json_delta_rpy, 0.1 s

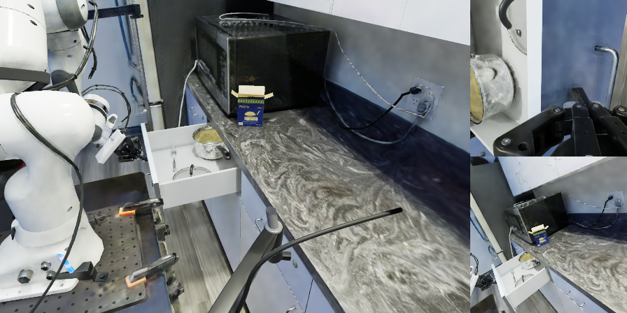R 218 522 -81, 70 -2 -72, -72 2 -70, 1. Camera 180 -556 582, 32 78 -54, 93 -38 0

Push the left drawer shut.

{"arm": {"position": {"x": 15.0, "y": -0.6, "z": 0.0}, "rotation": {"roll": 0.2, "pitch": 0.0, "yaw": 0.1}}}
